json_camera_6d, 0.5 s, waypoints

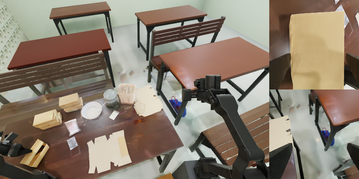R 338 16 748, -2 -14 99, 100 -4 1, 86. L -608 348 741, 60 40 69, 80 -24 -56, 85. Camera 854, -3 -67 -75
{"right": {"position": [0.338, 0.016, 0.748], "rotation": [-0.043, -0.990, -0.138, 0.999, -0.045, 0.010], "gripper": 0.086}, "left": {"position": [-0.608, 0.348, 0.741], "rotation": [0.055, -0.884, 0.465, 0.795, -0.242, -0.556], "gripper": 0.085}}

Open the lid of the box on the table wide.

{"right": {"position": [0.339, 0.016, 0.748], "rotation": [-0.043, -0.989, -0.138, 0.999, -0.045, 0.010], "gripper": 0.086}, "left": {"position": [-0.603, 0.342, 0.737], "rotation": [0.093, -0.917, 0.388, 0.925, -0.065, -0.375], "gripper": 0.086}}
